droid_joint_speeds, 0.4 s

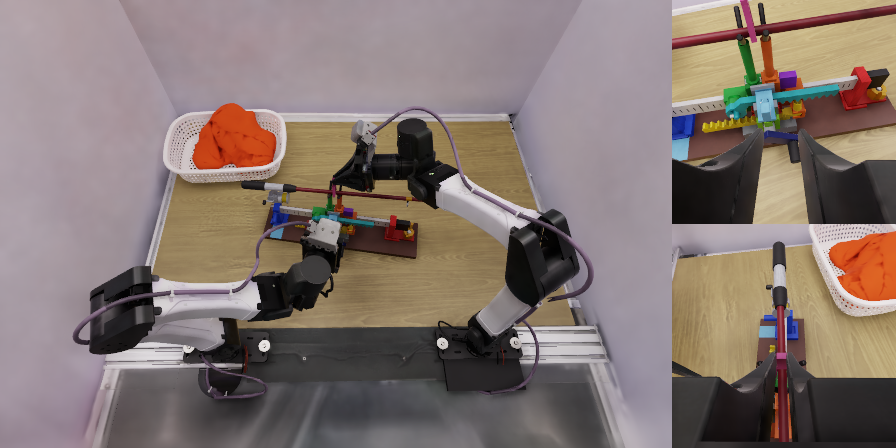R joints 31 94 69 7 -49 -14, 331 35 246, 15 97 -20, 99 -15 0, 9. L joints -73 66 27 23 -53 -13, 215 50 170, 93 -33 -17, -33 -94 0, 31. Camera -183 49 938, 49 -1 -87, -1 -100 1

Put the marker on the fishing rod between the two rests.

[0.00, 0.00, -0.01, 0.01, 0.00, 0.00, 1.00, 0.00, 0.00, 0.00, 0.00, 0.00, 0.00, 0.63]
